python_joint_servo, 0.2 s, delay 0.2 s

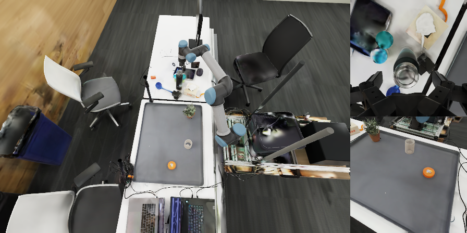R joints -237 -50 41 -81 -90 103, 526 -567 302, 0 0 -100, -34 94 0, 85. Camera 519 569 1502, 3 -45 -89, -100 -7 0
arm.servo_j([-4.140, -0.871, 0.716, -1.412, -1.571, 1.796])
arm.gripper.move(0.085)

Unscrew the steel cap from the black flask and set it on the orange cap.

arm.servo_j([-4.117, -0.806, 0.654, -1.415, -1.570, 1.819])
